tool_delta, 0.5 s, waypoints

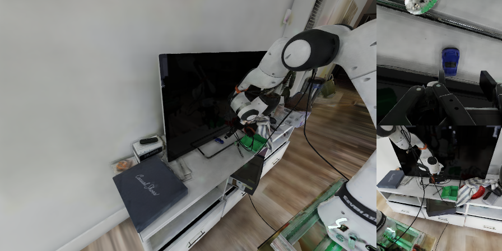R 302 582 812, -36 90 25, -58 -1 -81, 50. Camera 670, 2 53 85, 100 -3 0

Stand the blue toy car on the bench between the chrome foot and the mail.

R493495505500497499501
